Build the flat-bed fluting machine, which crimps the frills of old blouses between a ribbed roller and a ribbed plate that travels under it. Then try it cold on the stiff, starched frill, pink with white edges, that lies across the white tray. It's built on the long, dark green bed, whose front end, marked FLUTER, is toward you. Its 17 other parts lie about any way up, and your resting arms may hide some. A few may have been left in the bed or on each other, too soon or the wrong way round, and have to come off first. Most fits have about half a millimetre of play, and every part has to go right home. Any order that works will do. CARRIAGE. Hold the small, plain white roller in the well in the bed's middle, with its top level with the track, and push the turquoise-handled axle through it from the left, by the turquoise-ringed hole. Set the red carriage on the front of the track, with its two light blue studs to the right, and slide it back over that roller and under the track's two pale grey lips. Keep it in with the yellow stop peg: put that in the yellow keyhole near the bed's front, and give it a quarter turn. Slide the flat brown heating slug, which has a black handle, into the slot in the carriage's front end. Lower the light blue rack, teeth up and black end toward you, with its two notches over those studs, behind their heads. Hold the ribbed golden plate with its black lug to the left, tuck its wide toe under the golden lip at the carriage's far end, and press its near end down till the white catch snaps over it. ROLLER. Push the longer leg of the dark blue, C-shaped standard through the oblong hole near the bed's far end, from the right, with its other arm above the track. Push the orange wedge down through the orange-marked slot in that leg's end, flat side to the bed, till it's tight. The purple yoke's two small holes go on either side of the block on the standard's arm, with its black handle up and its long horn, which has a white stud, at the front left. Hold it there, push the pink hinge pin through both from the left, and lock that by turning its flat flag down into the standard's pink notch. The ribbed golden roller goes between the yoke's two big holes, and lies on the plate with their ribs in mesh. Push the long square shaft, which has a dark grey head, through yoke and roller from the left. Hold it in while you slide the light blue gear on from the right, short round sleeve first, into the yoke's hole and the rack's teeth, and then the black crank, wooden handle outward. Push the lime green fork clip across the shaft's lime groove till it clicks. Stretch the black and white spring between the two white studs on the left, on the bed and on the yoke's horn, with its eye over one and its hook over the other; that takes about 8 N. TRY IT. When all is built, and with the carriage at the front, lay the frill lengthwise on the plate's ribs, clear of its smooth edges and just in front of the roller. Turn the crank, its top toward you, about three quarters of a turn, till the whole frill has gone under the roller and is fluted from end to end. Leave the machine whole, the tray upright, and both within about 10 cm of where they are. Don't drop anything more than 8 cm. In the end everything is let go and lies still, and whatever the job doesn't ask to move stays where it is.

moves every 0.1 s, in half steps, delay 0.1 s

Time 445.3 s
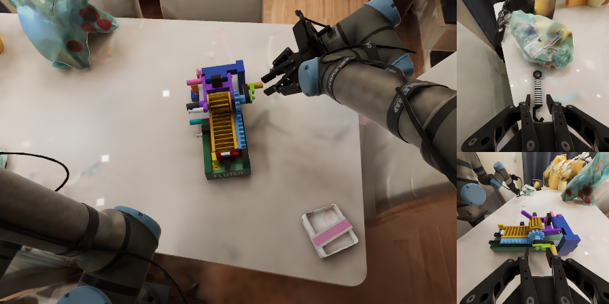C562 R511652380419558493491499600040 L317685318451582529550500586039

L496512504
L498504502
L500500500500500500461
L500500500500500500461
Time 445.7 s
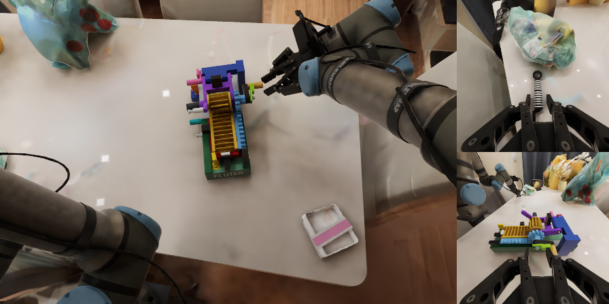C562 R511652380419558493491499600040 L316687319451582529550500586039

L502500500500500500461
L502500500500500500476
L500500500500500500482
L500500500500500500482
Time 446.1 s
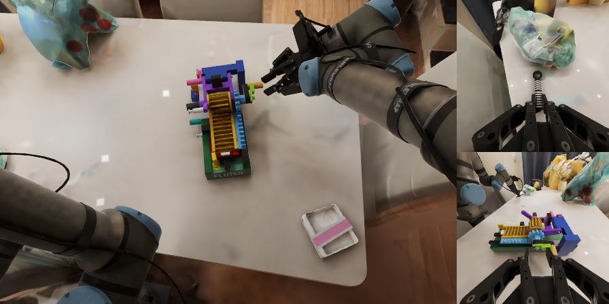C562 R511652380419558493491499600040 L316687319451582529550500586018

L500500500500500500482
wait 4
L500488500
L500476500
L500466500
L498466500
L498466500
